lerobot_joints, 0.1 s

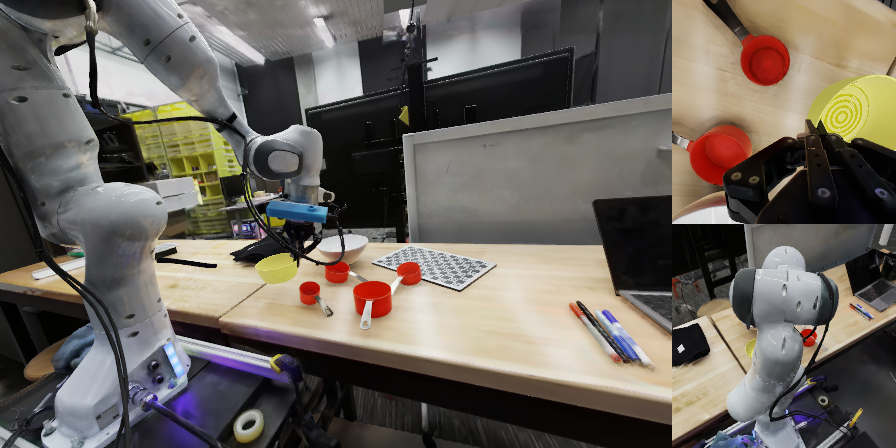R joints 1 -13 -36 -153 2 133 -52, 319 -178 84, -5 23 -97, -27 93 23, 4. Camera -273 -560 337, 90 38 -23, 36 -92 -13
{"j1.pos": 0.5, "j2.pos": -12.9, "j3.pos": -35.9, "j4.pos": -153.2, "j5.pos": 2.4, "j6.pos": 133.2, "j7.pos": -52.4, "grip.pos": 4}

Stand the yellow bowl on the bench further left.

{"j1.pos": -0.8, "j2.pos": -14.5, "j3.pos": -34.8, "j4.pos": -153.3, "j5.pos": 0.4, "j6.pos": 131.4, "j7.pos": -50.2, "grip.pos": 0}
